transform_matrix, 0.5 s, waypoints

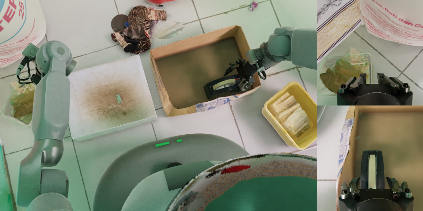R 388 -255 64, -10 41 -91, 99 15 -4, 65. L 508 426 107, 13 47 -87, 79 -58 -19, 25. Camera 116 50 1262, 19 -3 -98, -16 -99 0
right matrix: -0.120 0.987 -0.103 0.388 0.900 0.153 0.407 -0.255 0.418 -0.044 -0.907 0.064; gripper: 0.065
left matrix: 0.595 0.793 0.131 0.508 0.669 -0.579 0.467 0.426 0.446 -0.190 -0.875 0.107; gripper: 0.025

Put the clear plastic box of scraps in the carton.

right matrix: -0.120 0.987 -0.105 0.390 0.902 0.152 0.404 -0.258 0.415 -0.046 -0.909 0.109
left matrix: 0.595 0.793 0.132 0.508 0.668 -0.579 0.467 0.426 0.446 -0.190 -0.875 0.107; gripper: 0.024
